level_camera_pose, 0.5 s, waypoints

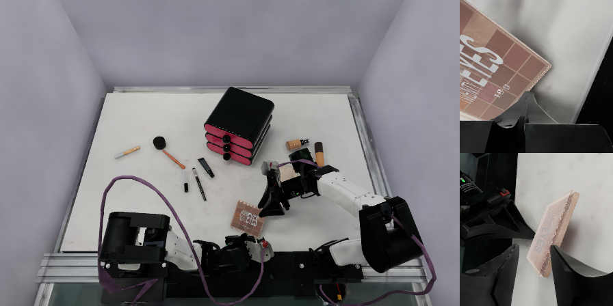R 98 855 305, -91 37 -21, -1 46 89, 32. L 53 947 241, 64 51 57, 34 48 -81, 0. Camera 965, 0 86 51, 100 0 0
R525714326409537479499546589032 L513737310564551557534548419000

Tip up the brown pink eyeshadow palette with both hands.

R524715316412540474502557582031 L511741310561557555530548417000
